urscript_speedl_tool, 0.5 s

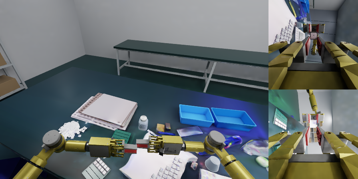R 24 566 376, -100 -5 2, 5 -100 5, 19. L -4 563 346, 100 6 -2, 6 -100 5, 19. Base. Camera 809, 0 55 83, 100 0 0

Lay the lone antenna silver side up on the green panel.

speedl(in_tool([0.000, 0.001, 0.000, 0.00, 0.00, 0.01]), a=5) # right
rq_move(137) # right
speedl(in_tool([0.000, 0.000, 0.000, 0.00, 0.00, 0.00]), a=5) # left
rq_move(231) # left
set_base([0.000, 0.000, 0.000])
